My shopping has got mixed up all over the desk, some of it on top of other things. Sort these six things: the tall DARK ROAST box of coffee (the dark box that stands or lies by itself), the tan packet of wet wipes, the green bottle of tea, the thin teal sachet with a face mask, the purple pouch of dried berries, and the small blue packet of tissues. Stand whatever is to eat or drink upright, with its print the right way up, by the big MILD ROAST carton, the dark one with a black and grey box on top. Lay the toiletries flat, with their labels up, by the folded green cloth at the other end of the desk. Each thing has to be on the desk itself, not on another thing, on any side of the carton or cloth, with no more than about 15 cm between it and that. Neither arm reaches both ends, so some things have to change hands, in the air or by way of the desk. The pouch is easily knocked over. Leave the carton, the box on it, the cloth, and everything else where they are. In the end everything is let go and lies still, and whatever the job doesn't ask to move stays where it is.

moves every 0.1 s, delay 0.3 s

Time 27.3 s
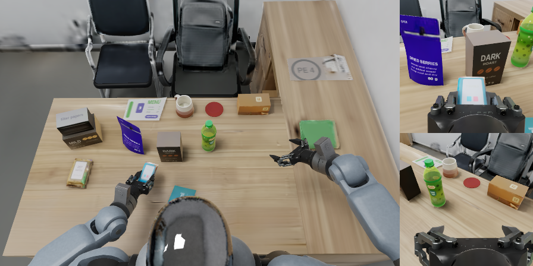C560 R573747375455567559579499561103e634689244 L449772361524558578595501470049e364717243

L566498508500514499490e525538546
L567498508501515499490e521525555
L565501510501515501490
L565502511501514501490
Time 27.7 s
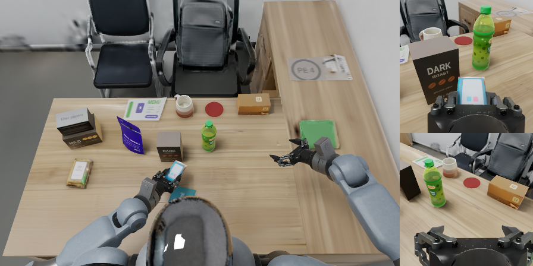C560 R573747375455567559579499561103e634689244 L477772362541558571587500450049e375739256

L563503515501514500490
L562504516501514500490e526496565
L561506518501514501490e530493563
L561507520501514501490
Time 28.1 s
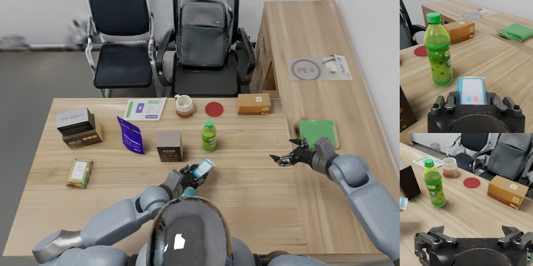C560 R573747375455567559579499561103e634689244 L506773365556557560574500432049e384746280

L560508522501513501490
L558510524500512501490
L558511526500512501490e543481550
L557511528501512501490e545474549
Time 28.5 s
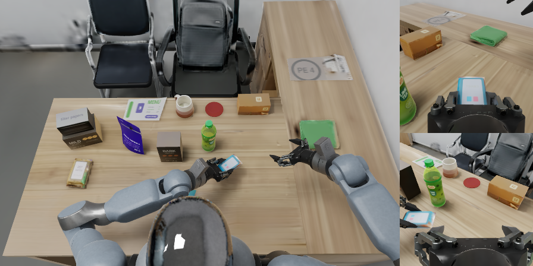C560 R573747375455567559579499561103e634689244 L533775371568556547557500418049e398744304

L556512529501513502490
L556513530501512502490
L544521528501509501490
L533531524500506501490
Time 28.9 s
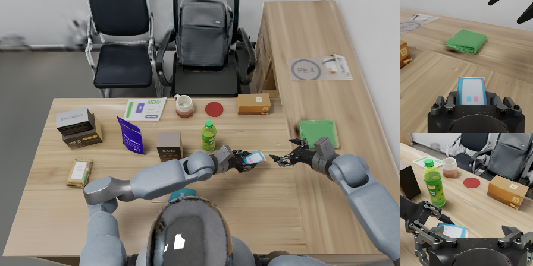C560 R573747375455567559579499561103e634689244 L560778378576556532539499408049e417739323

L514538517500503502490e527493508
L504534511e515498503
L496525507
L499515503
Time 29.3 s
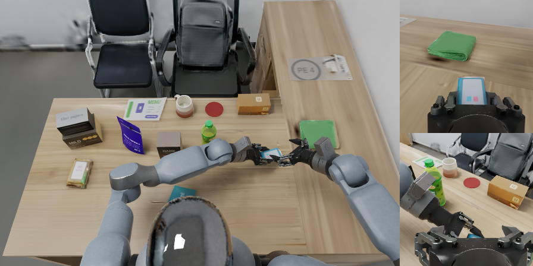C560 R573747375455567559579499561103e634689244 L579787385580556521525500403049e435733332

L500505501
hold
hold
hold
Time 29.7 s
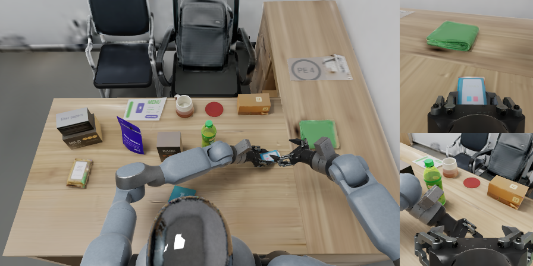C560 R573747375455567559579499561103e634689244 L579796387579557521525501403049e439733332

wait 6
L500499501500500500540
L500499501500500500540
L500500501500500500540
L500500500500500500531
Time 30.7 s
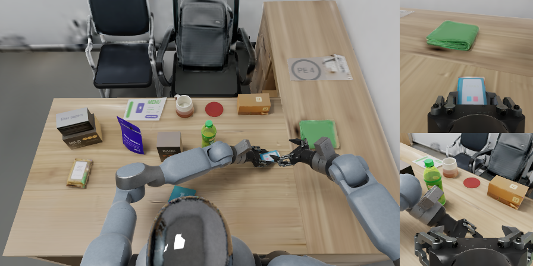C560 R573747375455567559579499561103e634689244 L579796387579557521525501403051e439734332

L500500500500500500517
L500500500500500500508
hold
hold
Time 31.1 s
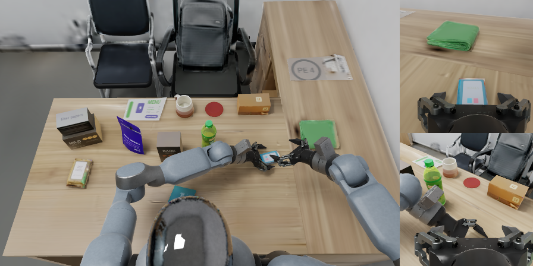C560 R573747375455567559579499561103e634689244 L579796387579557521525501403098e439733332

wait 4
L497494499
L494489498
L487474497
L482462495
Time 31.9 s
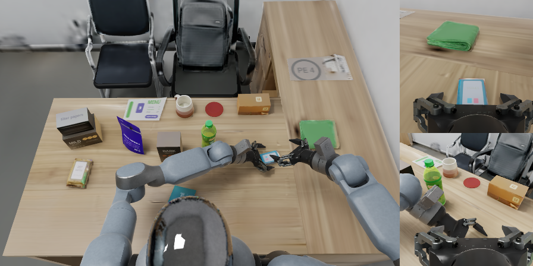C560 R573747375455567559579499561103e634689244 L578795387579557521525501403102e438733332

L471453495500495499500
L463452492500490499500
L455461488500484499500e453501485
L451469488500479499500e457508479
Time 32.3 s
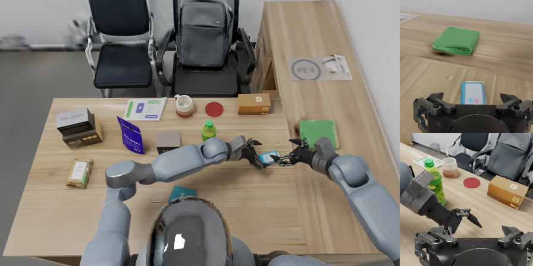C560 R573747375455567559579499561103e634689244 L569782387578558524530501404102e427731331

L446476487500477500500
L447476488500476499500
L446477488500476498500
L445478489500476499500e483512478
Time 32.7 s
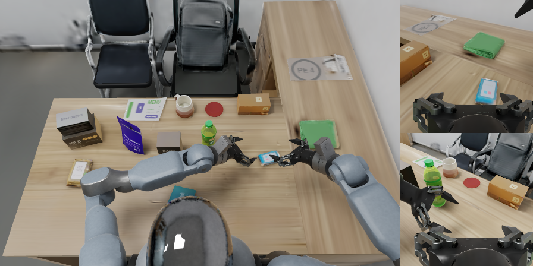C560 R573747375455567559579499561103e634689244 L549771387568558545554501416102e412733326

L445479491500475499500e487507485
L446477493501475499500
L454482493500479499500
L461484494500483499500
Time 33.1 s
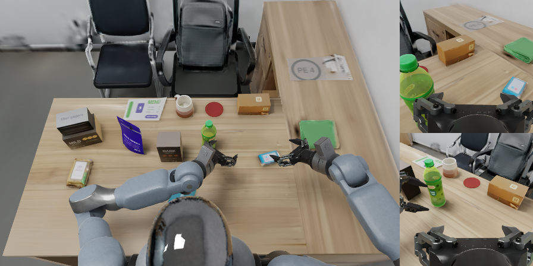C560 R573747375455567559579499561103e634689244 L524763385546558567582501443102e404741314

L474489496500488499500e495491506
L486494496500493499500e494484512
L493496500
L499500499
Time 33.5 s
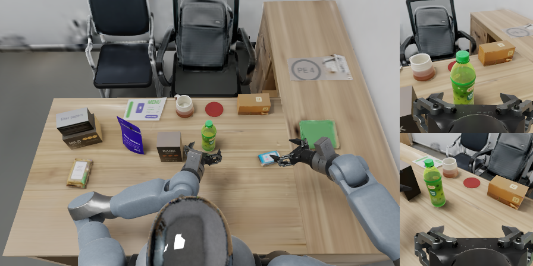C560 R573747375455567559579499561103e634689244 L505756383525557578595500470102e403743311

hold
hold
L501505504
L502510509
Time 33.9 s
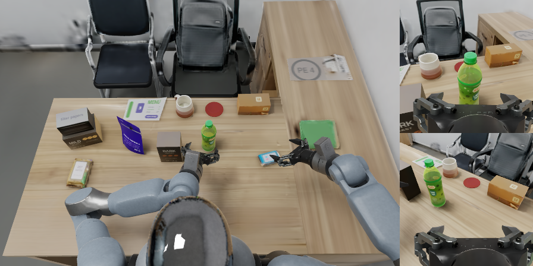C560 R573747375455567559579499561103e634689244 L502754383521557580597500474102e401740313

L505520522e500492508
L507528532e503492510
L505531539
L507533538
L506529532
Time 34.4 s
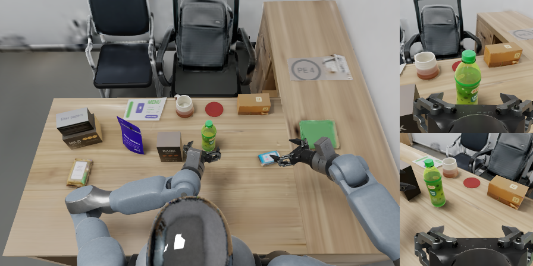C560 R573747375455567559579499561103e634689244 L504759389522556579596499473102e402739315

L504524527
L503516518
L501510511
L501505505
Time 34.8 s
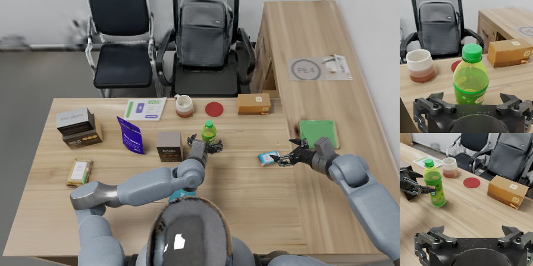C560 R573747375455567559579499561103e634689244 L507771403522557580596500474102e405738317

L501501501
L502500500
L502500499
L502500499
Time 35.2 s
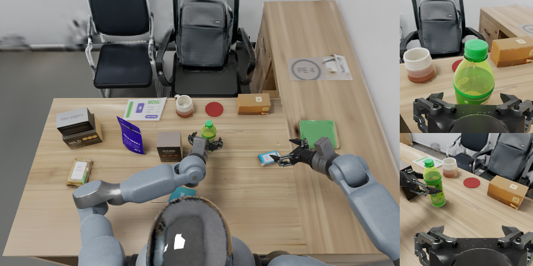C560 R573747375455567559579499561103e634689244 L507774407521557580597500474102e406739318

hold
hold
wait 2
L500500500500500500460
L500500500500500500460
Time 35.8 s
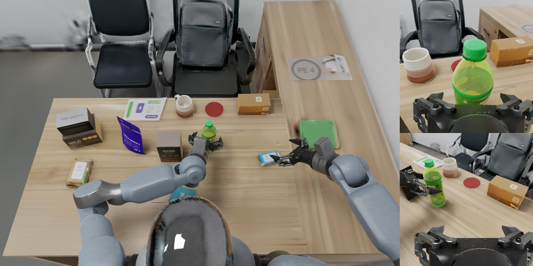C560 R573747375455567559579499561103e634689244 L508774407521557579597500474102e407739318

L500500500500500500460
L500500500500500500460
L500500500500500500460
L500500500499500500460
